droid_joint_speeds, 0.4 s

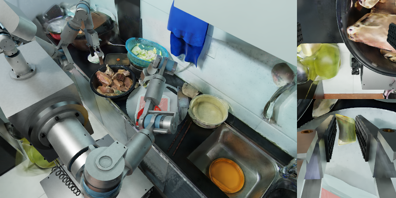R joints 162 -107 -121 -32 42 79 -39, 553 111 61, 16 45 -88, 94 -34 -1, 23. L joints -124 -80 110 -117 -31 142 -37, 413 403 145, 0 1 -100, -2 -100 -1, 92. Camera -21 -562 979, 43 47 -77, 74 -67 1

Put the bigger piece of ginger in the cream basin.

[0.03, 0.07, 0.14, -0.35, -0.07, 0.35, 0.13, 0.80, 0.00, 0.00, 0.00, 0.00, 0.00, 0.00, 0.00, 0.01]
